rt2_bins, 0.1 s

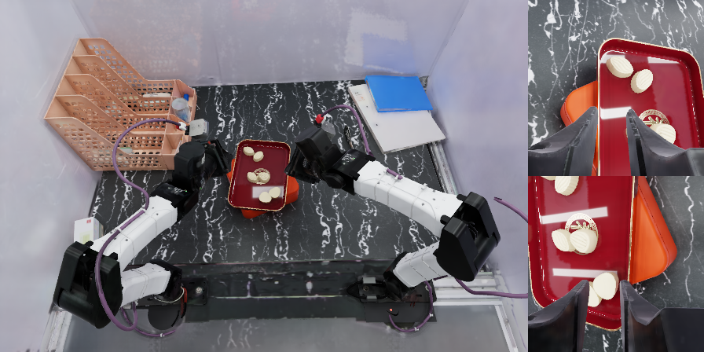R 285 -36 165, 64 31 -70, -8 -88 -46, 25. L 336 153 167, 88 -29 -37, -14 -92 38, 25. Camera -195 21 954, 51 2 -86, -1 -100 -3

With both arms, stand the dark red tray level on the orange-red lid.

0 128 128 127 128 128 128 187 128 128 127 128 128 128 186
